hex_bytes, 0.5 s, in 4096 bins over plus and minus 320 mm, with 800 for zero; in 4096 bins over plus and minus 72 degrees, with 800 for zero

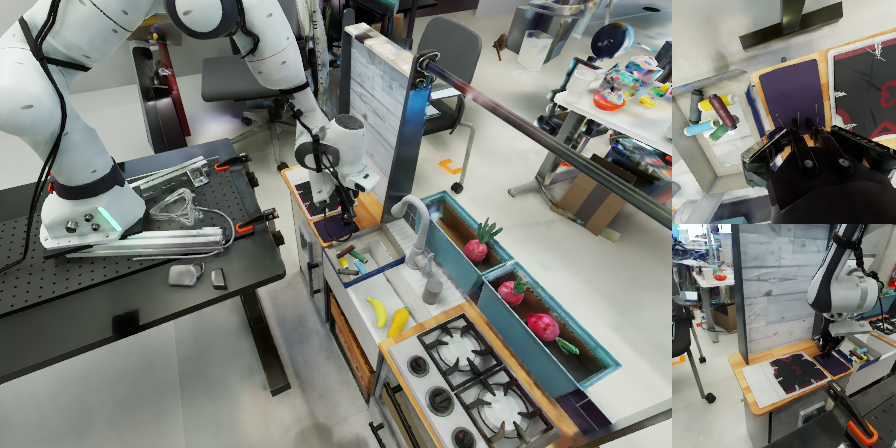R 29 794 745, 0 100 0, -18 0 98, 17. Camera 811, 0 74 68, 100 0 0

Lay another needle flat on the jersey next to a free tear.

7FD80181B801800804FF2
